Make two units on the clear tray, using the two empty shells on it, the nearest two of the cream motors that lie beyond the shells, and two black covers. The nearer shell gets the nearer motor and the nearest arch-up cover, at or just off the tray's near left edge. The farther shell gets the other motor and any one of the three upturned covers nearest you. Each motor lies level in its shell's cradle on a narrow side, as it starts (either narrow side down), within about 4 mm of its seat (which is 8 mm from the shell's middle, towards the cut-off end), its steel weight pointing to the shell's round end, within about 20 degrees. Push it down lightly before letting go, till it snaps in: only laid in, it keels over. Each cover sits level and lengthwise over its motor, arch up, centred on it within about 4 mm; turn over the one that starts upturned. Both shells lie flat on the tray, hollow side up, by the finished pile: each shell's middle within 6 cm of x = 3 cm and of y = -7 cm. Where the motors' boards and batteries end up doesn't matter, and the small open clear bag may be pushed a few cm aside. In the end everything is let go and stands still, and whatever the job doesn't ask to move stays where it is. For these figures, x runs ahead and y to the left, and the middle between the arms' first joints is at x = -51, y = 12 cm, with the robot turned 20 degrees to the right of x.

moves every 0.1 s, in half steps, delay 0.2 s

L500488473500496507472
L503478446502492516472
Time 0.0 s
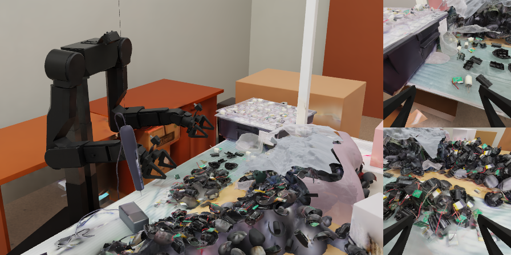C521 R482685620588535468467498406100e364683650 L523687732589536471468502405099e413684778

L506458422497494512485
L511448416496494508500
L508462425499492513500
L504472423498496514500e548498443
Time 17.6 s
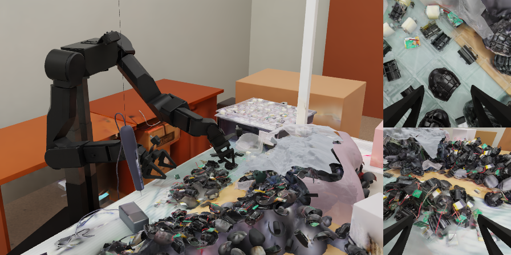C521 R482685620588535468467498406100e364683650 L542697671549587507515499401073e476649725

L509498513
L508500511
L505500506
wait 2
L500508500
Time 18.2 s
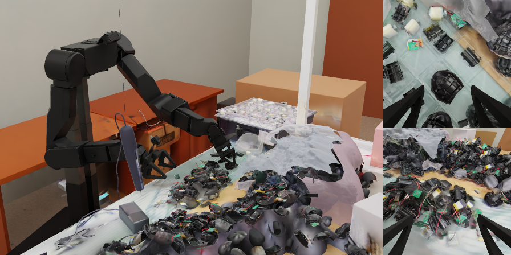C521 R482685620588535468467498406100e364683650 L543697672549587507516499401073e477649725

L498516501
L494524499
L489524498
L486524498
L487522492e501494492
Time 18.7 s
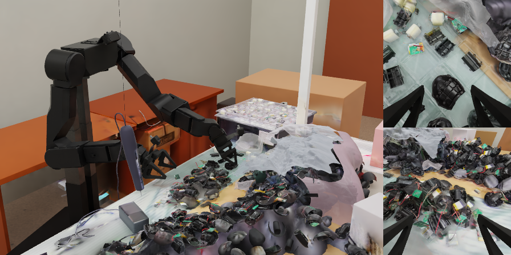C521 R482685620588535468467498406100e364683650 L545698674551586508517499401073e477649725

L487522489e503492490
L498510497
L499512498
L496508495
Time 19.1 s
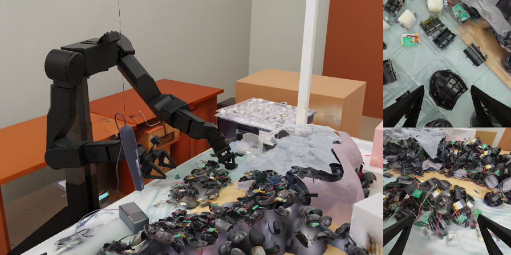C521 R482685620588535468467498406100e364683650 L543702673549587507516499401073e476649725

L494506495
L494502492501500502481
L494502492501500502481
L493500487500500503490
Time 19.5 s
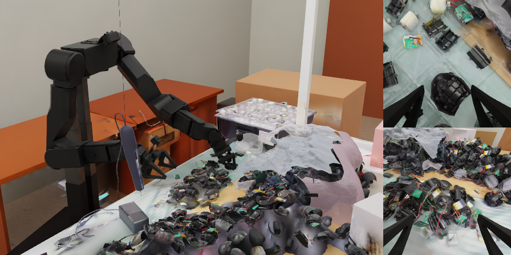C521 R482685620588535468467498406100e364683650 L543703674550586509517500401064e476649725

L493500487498502501494
L493498487498502501494
L494498492498500501494
L497498492500500500504
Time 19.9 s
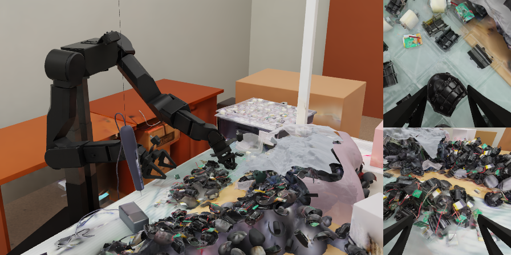C521 R482685620588535468467498406100e364683650 L543703674550586509517500401061e476649725

L498498494
hold
L502498503
L504498502
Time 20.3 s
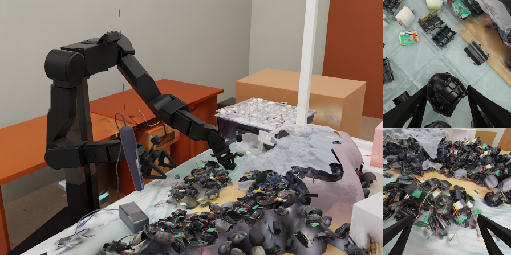C521 R482685620588535468467498406100e364683650 L542703672549587508516500401061e476649724

L504498502
L502500503
hold
hold
L506480498
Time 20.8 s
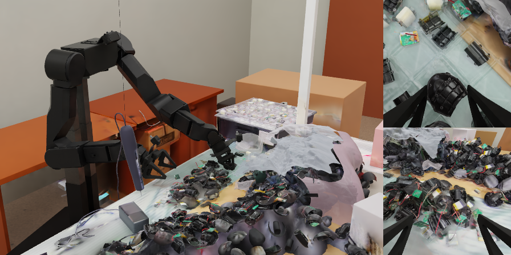C521 R482685620588535468467498406100e364683650 L542703672549587508516500401061e476648724

L511464495
L517444490499508496500
L520432490499516496500
L517454500498528494500
L513476508500536493500
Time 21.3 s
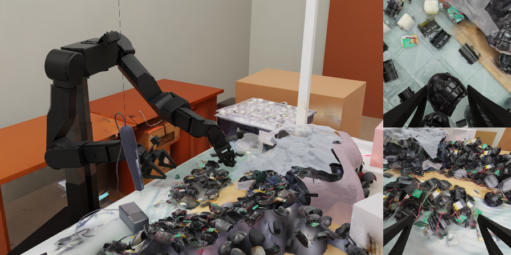C521 R482685620588535468467498406100e364683650 L542696670546588506512500401061e479646726

L501494512501536494500
L489506508500536497500
L484510504500536500500e510510559
L489504505500536500500e514504557
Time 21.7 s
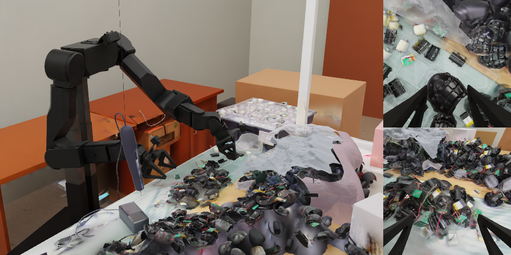C521 R482685620588535468467498406100e364683650 L544691669549587492485500401061e483646736

L495498511504538495500
L493500510500536497500
L487510509500536500500
L488514511500534500500
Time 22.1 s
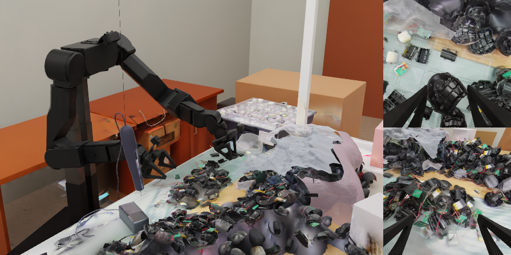C521 R482685620588535468467498406100e364683650 L543691669546586479458500409061e485647746

L490514510502534499500
L491514511503536500500
L493514510503536500500
L498512514502532499500
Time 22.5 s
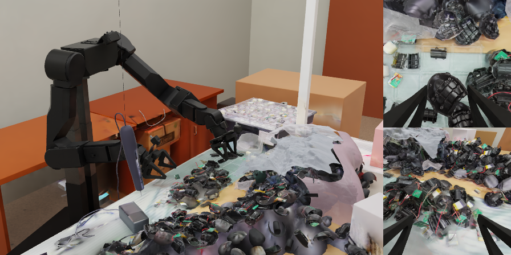C521 R482685620588535468467498406100e364683650 L540692668537587467435499424061e487646753

L505520514502516499500
L512530516
L505538514
L499536508
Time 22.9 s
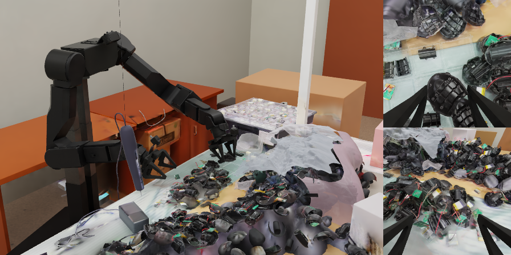C521 R482685620588535468467498406100e364683650 L540695669533586461424500435061e488645756

L496532505
L491530501
L486532498
L485532496
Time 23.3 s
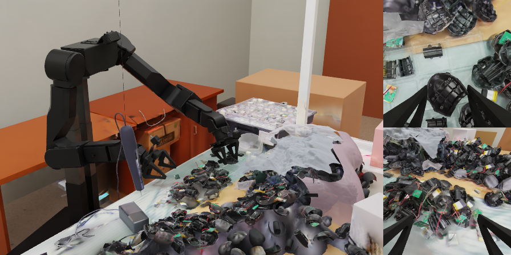C521 R482685620588535468467498406100e364683650 L542698670534586462425500434061e488645756

L486530498
L487528499
L489522498
L487518499
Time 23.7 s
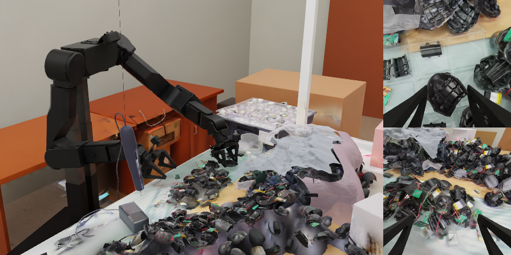C521 R482685620588535468467498406100e364683650 L542701670534586462425500434061e487645755

L486516498
L486514498
L486514498
L488514497
L489512495
